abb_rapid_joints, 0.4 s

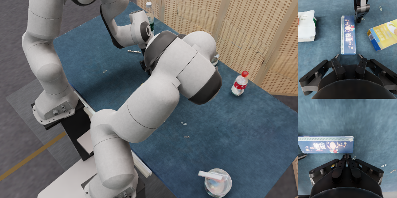R joints -23 35 45 -127 -32 138 -1, 448 -37 29, -18 -1 -98, 3 -100 0, 1. L joints -8 24 -1 -134 -59 149 88, 485 122 19, 1 -45 -89, -100 -4 1, 63. Camera -108 -572 1064, 35 45 -82, 78 -62 0
T_ROB_R: MoveAbsJ [-22.7,34.5,44.8,-127.3,-32.1,138.1,-1.2], vmax, fine, tool0;
T_ROB_R: g_MoveTo 1.3;
T_ROB_L: MoveAbsJ [-8.2,24.2,-0.8,-133.6,-59.3,149.3,87.7], vmax, fine, tool0;
T_ROB_L: g_MoveTo 63.4;

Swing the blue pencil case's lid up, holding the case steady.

T_ROB_R: MoveAbsJ [-22.6,34.8,44.7,-126.7,-32.2,137.8,-1.3], vmax, fine, tool0;
T_ROB_R: g_MoveTo 0.4;
T_ROB_L: MoveAbsJ [-8.1,24.2,-0.8,-133.6,-59.7,149.3,88.3], vmax, fine, tool0;
T_ROB_L: g_MoveTo 42.3;
